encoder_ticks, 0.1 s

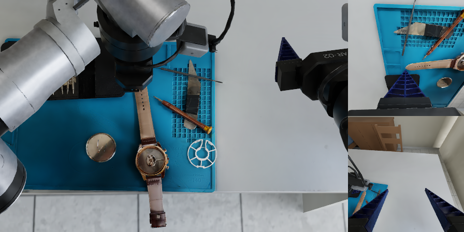R joints -11 -7 -7 -139 -14 88 -93, 438 -221 176, 80 12 -58, 14 -99 0, 103. L joints -73 15 -52 -49 56 86 133, 446 45 15, 0 0 -100, -100 -3 0, 0. Camera 152 -2 855, 25 -2 -97, -1 -100 2
1922,1971,1964,472,1887,3048,991,103,1218,2220,1457,1487,2682,3026,3556,0

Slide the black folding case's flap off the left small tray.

1922,1971,1964,472,1887,3048,991,103,1221,2223,1458,1482,2682,3027,3553,0
